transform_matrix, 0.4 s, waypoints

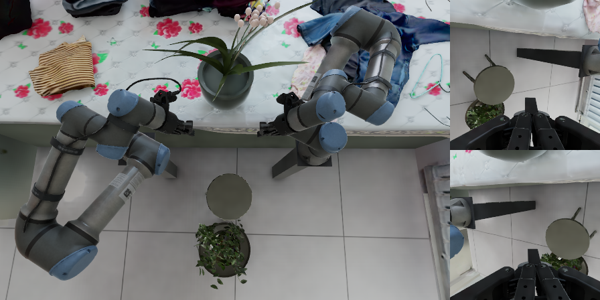R -1 -129 260, 1 52 -85, 0 -86 -52, 0. L 1 130 261, 0 -52 -86, 0 -86 52, 1. Camera -276 8 1126, 24 -1 -97, 0 -100 1
right matrix: 1.000 0.001 0.008 -0.001 -0.003 -0.855 0.519 -0.129 0.008 -0.519 -0.855 0.260; gripper: 0.000
left matrix: 1.000 -0.001 0.001 0.001 0.000 -0.857 -0.516 0.130 0.001 0.516 -0.857 0.261; gripper: 0.001

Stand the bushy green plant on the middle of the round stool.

right matrix: 1.000 0.000 0.003 -0.156 -0.001 -0.878 0.478 -0.130 0.003 -0.478 -0.878 0.222
left matrix: 1.000 0.000 0.003 -0.154 0.001 -0.875 -0.484 0.130 0.003 0.484 -0.875 0.222; gripper: 0.000
